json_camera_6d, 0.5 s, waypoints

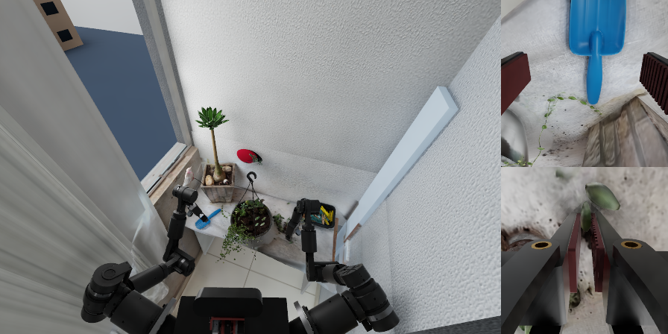R 239 438 1288, -1 69 73, -62 57 -54, 8. L -295 302 1284, 13 53 84, -69 -56 46, 84. Camera 1254, 1 -68 -73
{"right": {"position": [0.239, 0.438, 1.288], "rotation": [0.786, 0.457, -0.417, -0.618, 0.567, -0.544], "gripper": 0.008}, "left": {"position": [-0.295, 0.302, 1.284], "rotation": [-0.712, 0.639, -0.291, -0.690, -0.561, 0.457], "gripper": 0.084}}

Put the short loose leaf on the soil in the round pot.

{"right": {"position": [0.237, 0.429, 1.279], "rotation": [0.790, 0.454, -0.413, -0.613, 0.571, -0.546], "gripper": 0.010}, "left": {"position": [-0.296, 0.302, 1.284], "rotation": [-0.712, 0.639, -0.291, -0.690, -0.561, 0.458], "gripper": 0.086}}
